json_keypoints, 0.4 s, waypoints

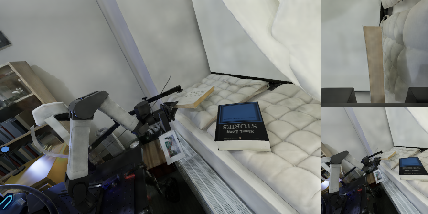R 480 293 117, 99 10 -8, -7 -8 -99, 19. Camera 400 -387 457, -1 91 -42, 90 -17 -39
{"arm": {"points": [360.7, 280.9, 127.0, 481.1, 294.5, 136.4, 478.2, 291.5, 97.9]}}

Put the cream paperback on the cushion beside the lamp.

{"arm": {"points": [362.8, 285.5, 145.8, 482.2, 299.2, 152.5, 481.7, 298.7, 132.5]}}
